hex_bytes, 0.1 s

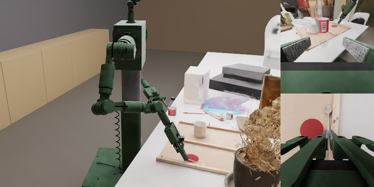R 261 915 1432, 47 87 -14, -28 0 -96, 4. L 159 831 1975, 43 38 -82, -88 0 -47, 85. Base. Camera 959, 0 34 94, 100 0 0

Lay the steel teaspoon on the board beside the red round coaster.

7FB8148027EB8007F7CD8800800800800800800000800800800
